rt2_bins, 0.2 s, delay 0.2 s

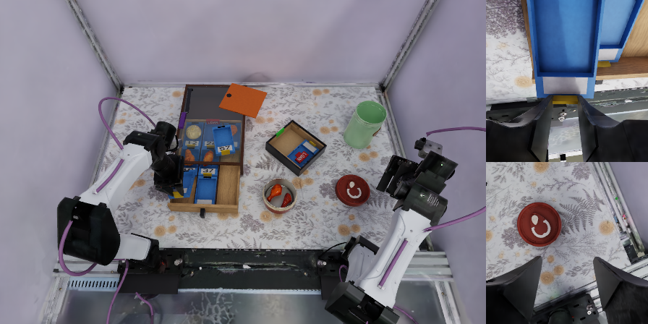R 175 -410 216, 63 -29 -71, -42 -91 0, 64. L 197 228 128, 8 -14 -99, 3 -99 14, 30. Camera -174 -3 966, 49 3 -87, 1 -100 -2

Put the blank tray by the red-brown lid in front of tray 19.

0 128 128 128 128 128 128 67 128 128 124 129 133 128 183
